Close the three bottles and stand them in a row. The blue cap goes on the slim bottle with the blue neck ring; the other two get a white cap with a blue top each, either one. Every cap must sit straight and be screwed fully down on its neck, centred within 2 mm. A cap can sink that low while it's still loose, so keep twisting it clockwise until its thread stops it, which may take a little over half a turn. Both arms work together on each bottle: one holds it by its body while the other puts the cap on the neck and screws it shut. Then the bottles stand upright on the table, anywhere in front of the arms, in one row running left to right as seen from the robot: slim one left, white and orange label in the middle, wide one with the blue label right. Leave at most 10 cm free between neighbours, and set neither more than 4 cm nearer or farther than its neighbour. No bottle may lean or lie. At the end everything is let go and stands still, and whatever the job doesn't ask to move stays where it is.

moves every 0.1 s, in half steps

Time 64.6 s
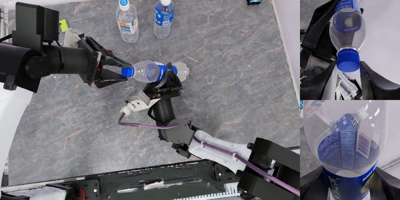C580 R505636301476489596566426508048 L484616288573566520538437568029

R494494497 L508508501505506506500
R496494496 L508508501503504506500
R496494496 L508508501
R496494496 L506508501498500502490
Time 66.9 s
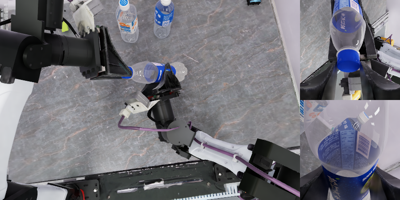C580 R503635300473487595567427509048 L483615288572567519570429489029

R506504503 L499504510547542512500
R506504503 L499504510547542514500
R506504503 L499504510549542512500
R506504503 L499502510549542512500
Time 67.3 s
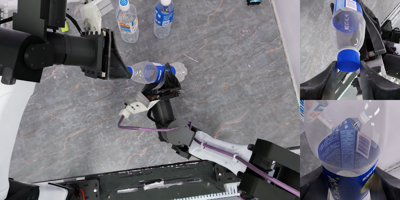C580 R503635300473488595567426509048 L483616288571568518569438462029

R506504503 L499502510549542512500
R506502503 L501498508551544511500
R506500501 L501498508551544511500
R504498502 L501496506551542511500
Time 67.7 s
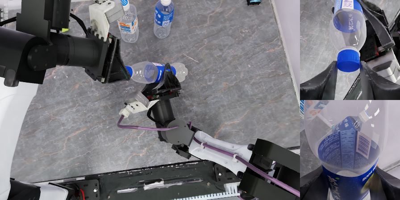C580 R503636300474489596566425509048 L483616289571568518562452438029

R504498502 L501494506551542511500
R502496502 L500492504551542511500
R502496502 L500492504541534508490
L498490504530522503490
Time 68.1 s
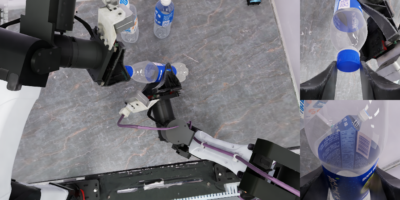C580 R504636300474489596566425509048 L484617290570569518552467421029

L498490504520514500504
L498490502516508501500
L498490502514506499500
L498490502512506499500
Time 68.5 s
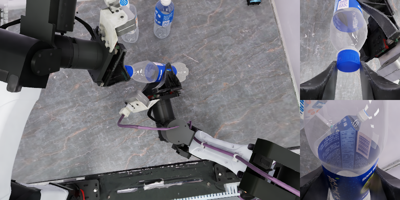C580 R504635300474488596566425508048 L484616290571569518549471418029

L496492504510504499500
L496494504506502499500
L496496504
L496496504
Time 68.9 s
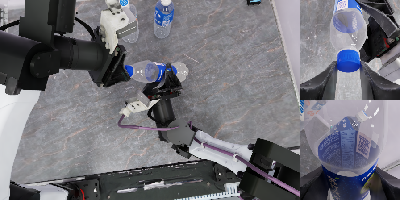C580 R504635300474487596567426508048 L484616290571568518547473416029

L496496504
L496498502
L496498502
L496498502
hold
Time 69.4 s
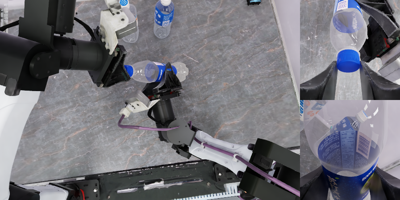C580 R504635300474487596567426508048 L484616290571568518547474416029

hold
hold
L502498500500498498514
L502498500500498498514
R502504500 L500498500500498498511
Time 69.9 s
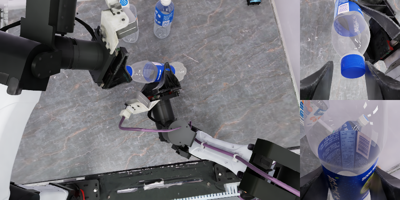C580 R502634300472485595569428509048 L484616290571567519547474416042

R510512501495508494490 L498494496
R510512503495508492490 L498494496
R510512503495508492490 L500494496
R510512503497508492490 L489490487496500500500
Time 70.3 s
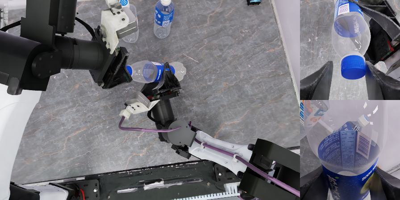C580 R502634300472485595569428509048 L484616290572567519547474416042

R510512501497508492490 L480486476492502503500
R497518510495506490490 L457460468496504500510
R482522518495504490490 L436430464500504498510
R440536542487498491490 L439400467515506493507
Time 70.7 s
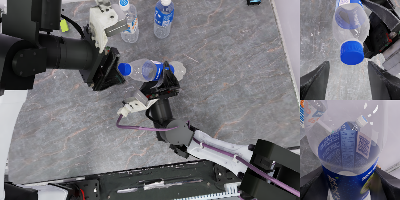C580 R501632301474485595570429508048 L478610290571567521548476416052

R407560561481494492490 L453388464525506488500
R369578584466488499490 L476414460521508490500
R350590596453482508490 L487434463513508493500
R343580609448478529490 L493458472505506493500
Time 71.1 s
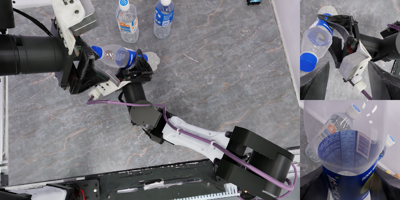C580 R479634312470493595575437519048 L474597287574561529546486412052

R344574613448478543490 L496480482500504496500
R352578614453478556490 L499498486494504497500
R356584615458476566490 L499500486494504499500
R376592614466478563490 L499500486494504499500
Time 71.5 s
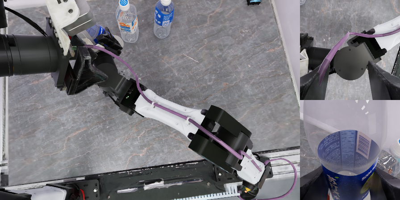C580 R455635330462496593588469535048 L474596287574561529545486412052

R392592612471480561490 L499500486494504499500
R415590600478484548490 L499500490
R430586589485488539490 L499498494
R455590562490492523490
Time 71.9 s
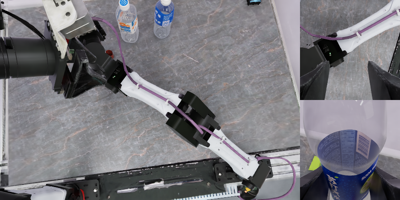C580 R440641345459490591591497541048 L473595285575560527544485412052

R476596542493494511490
R494600523492496499490 L503506506
R502584518494496497490 L501508506
R505564516 L501506506
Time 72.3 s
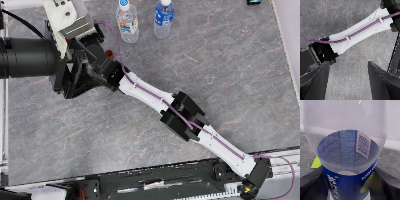C580 R437651347457491590590501543048 L473595285575560526544484412052

R507548515 L500504504
R510540517
R510536517
R512534517
R512534517
R512534517
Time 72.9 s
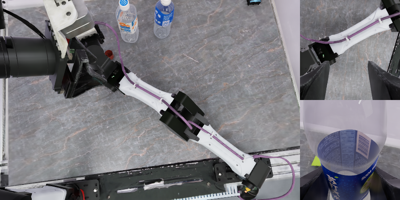C580 R437652347457492590590501543048 L473596285575561526544484412052

R512534517
R511532515
R507526511
R502512504
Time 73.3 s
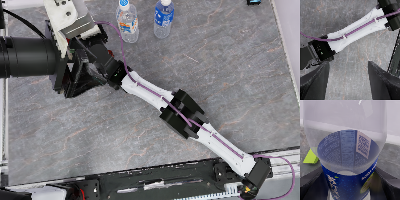C580 R439657349457493590590501543048 L473596285575560526544484412052

R496498496
R495498494
R496498496
hold
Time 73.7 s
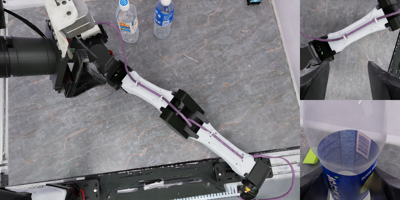C580 R439657350457492590590501543048 L474596285575560526544484412052

hold
hold
R500498500500502498538
R500498500500502498538
R502500500500502498532
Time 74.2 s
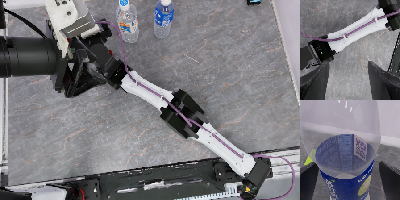C580 R439655350457491590590502543083 L474596285575560526544484412052

R504508502
R504512502
R504512500
R502512500
R504504496500500498500
R507496491502502502500
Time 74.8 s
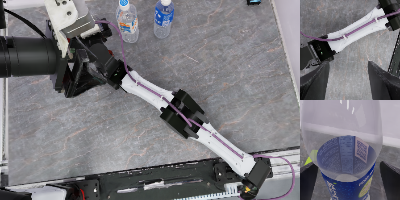C580 R439655350457491590590502543084 L474596285575560526544484412052

R516492474
R524474458502502504500
R536438426496502502500
R537382400495502507500
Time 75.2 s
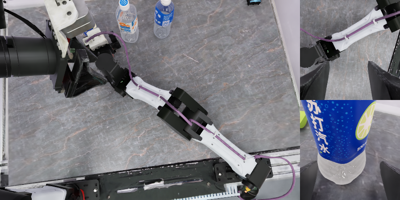C580 R446672343458506591590494542084 L474596285575560526544484412052

R529330395495500512500
R523316400493500515500
R516346428495500514500
R518398450497502508500
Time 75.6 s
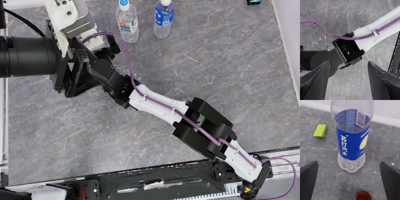C580 R448648330456505590590499544084 L474596285575560526544484412052

R516452474
R513490483
R509496483
R507484485
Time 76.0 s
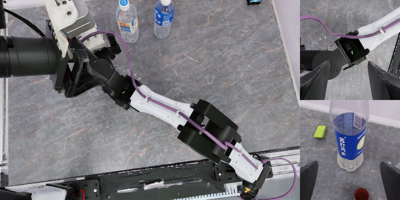C580 R449647329457507590590499543084 L474596285575560526544484412052

R505480486
R505478486
R503472488
R499464490503500508500
